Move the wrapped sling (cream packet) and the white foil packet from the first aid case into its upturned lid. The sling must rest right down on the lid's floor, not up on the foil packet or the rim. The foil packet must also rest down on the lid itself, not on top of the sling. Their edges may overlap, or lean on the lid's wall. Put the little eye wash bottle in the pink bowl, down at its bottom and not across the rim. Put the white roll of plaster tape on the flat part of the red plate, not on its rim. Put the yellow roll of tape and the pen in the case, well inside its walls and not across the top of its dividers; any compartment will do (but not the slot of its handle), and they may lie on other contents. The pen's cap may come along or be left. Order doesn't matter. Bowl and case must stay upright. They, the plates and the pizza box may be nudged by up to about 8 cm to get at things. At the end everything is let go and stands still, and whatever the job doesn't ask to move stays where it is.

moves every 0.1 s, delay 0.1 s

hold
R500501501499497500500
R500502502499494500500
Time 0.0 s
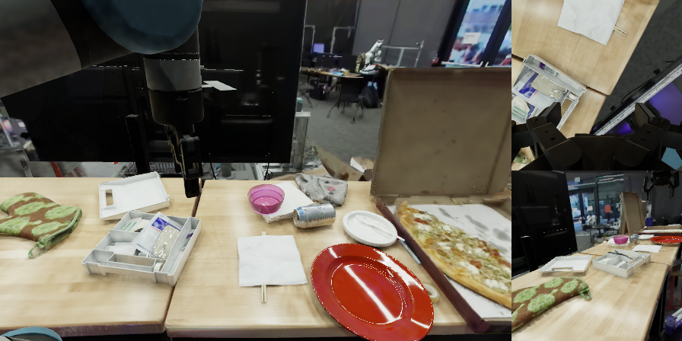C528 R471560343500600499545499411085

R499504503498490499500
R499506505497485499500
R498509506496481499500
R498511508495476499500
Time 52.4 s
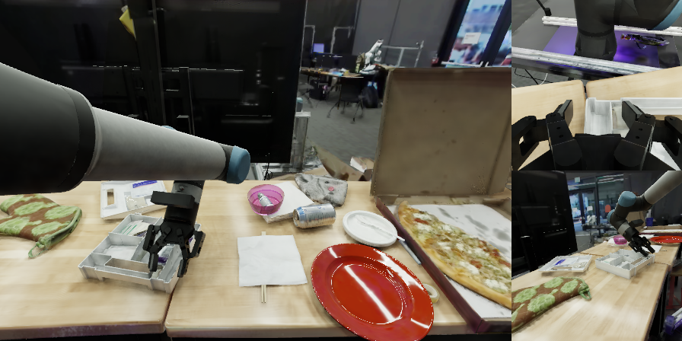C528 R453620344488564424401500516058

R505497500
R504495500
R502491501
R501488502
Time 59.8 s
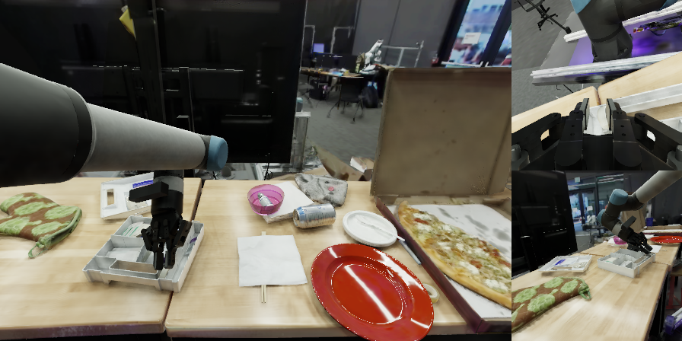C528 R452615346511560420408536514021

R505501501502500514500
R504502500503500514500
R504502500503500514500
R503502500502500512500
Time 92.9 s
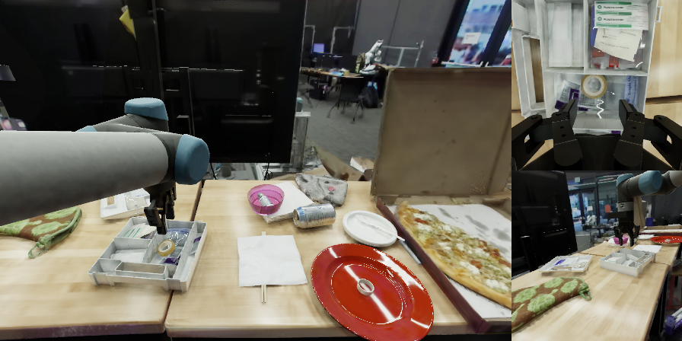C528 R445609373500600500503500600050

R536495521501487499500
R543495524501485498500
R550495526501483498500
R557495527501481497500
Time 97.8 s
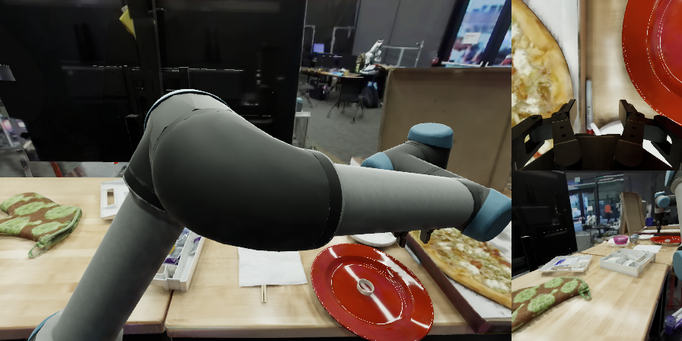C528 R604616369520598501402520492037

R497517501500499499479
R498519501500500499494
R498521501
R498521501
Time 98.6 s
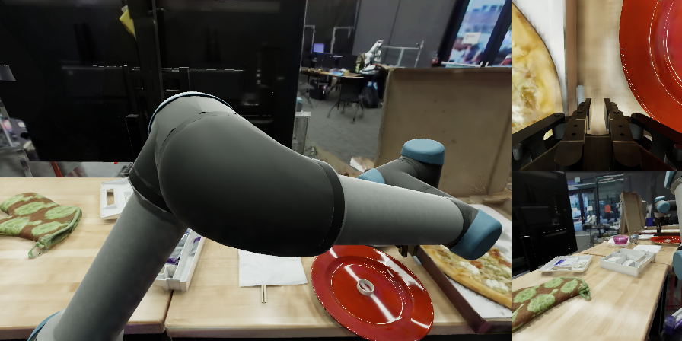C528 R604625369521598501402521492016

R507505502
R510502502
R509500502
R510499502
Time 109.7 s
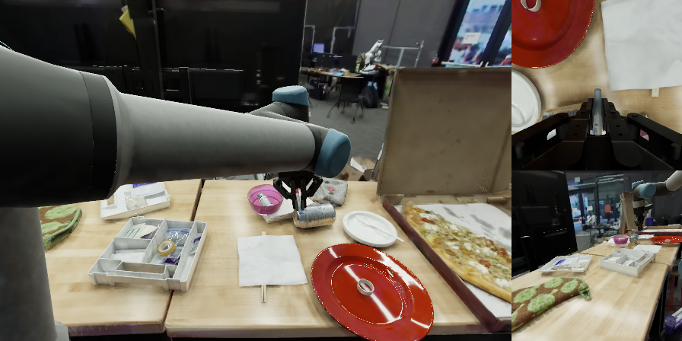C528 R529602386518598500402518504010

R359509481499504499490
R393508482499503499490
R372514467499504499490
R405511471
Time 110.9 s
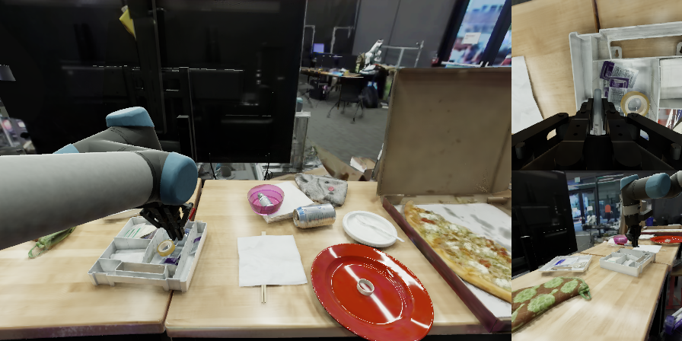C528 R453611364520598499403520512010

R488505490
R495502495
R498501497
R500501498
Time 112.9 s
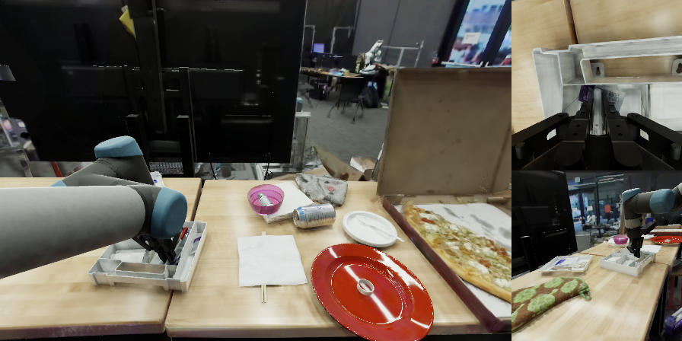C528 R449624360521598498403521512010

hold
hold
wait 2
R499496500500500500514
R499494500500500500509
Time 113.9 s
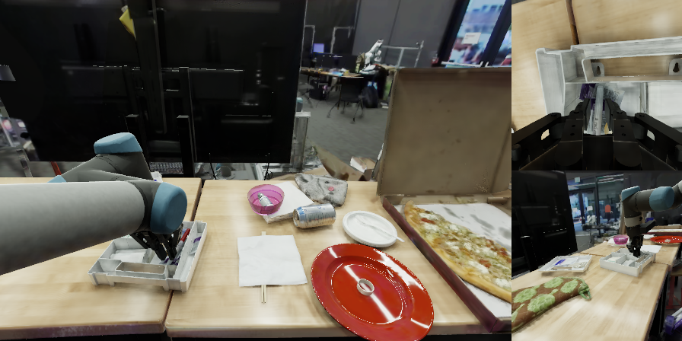C528 R448621360521598498403521512019

R494424501
R495418500
R497436500
R498454499
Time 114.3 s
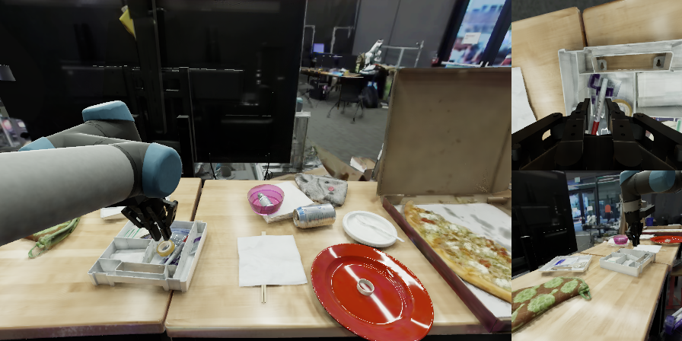C528 R447602360520598497403521512019

R499473499
R499485499
R500492500
R500495500
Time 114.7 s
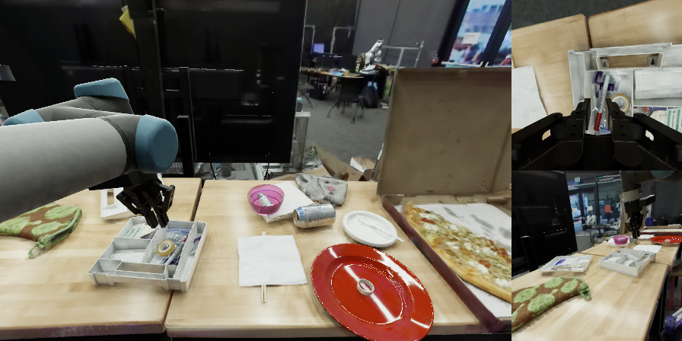C528 R447597360520598498403521512019

R500496500
R500498500
hold
hold
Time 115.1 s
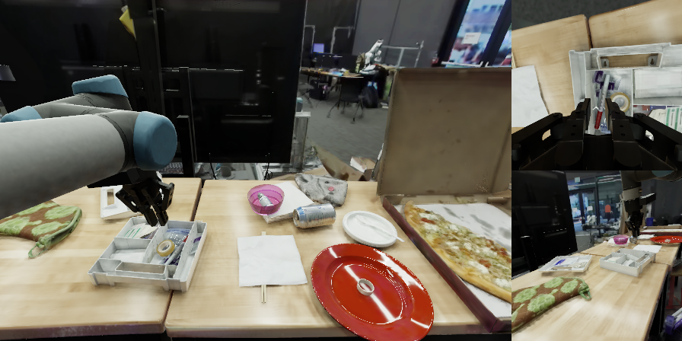C528 R447596360521598498403521512019

hold
hold
hold
hold
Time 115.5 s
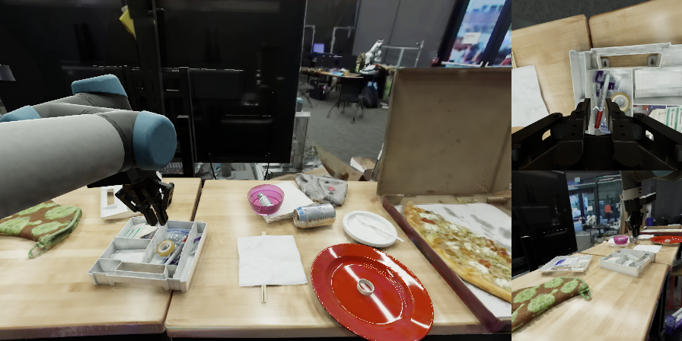C528 R447595360521598498403521512019

hold
hold
hold
hold
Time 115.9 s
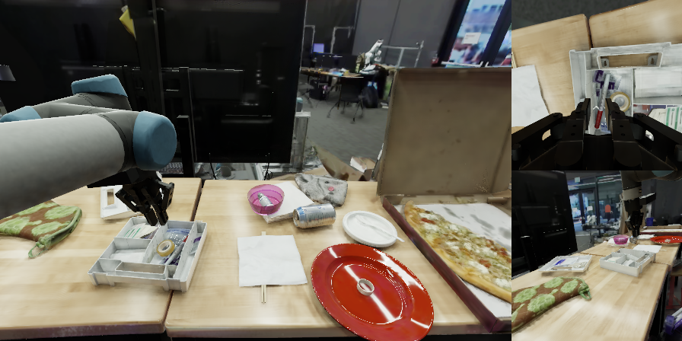C528 R447595360521598498403521512019

hold
hold
hold
hold
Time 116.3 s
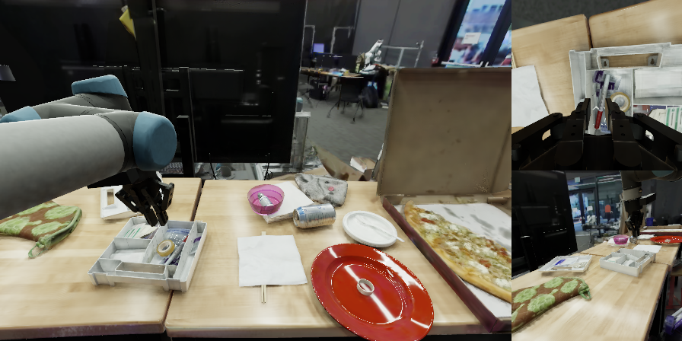C528 R447596360521598498403521512019

done
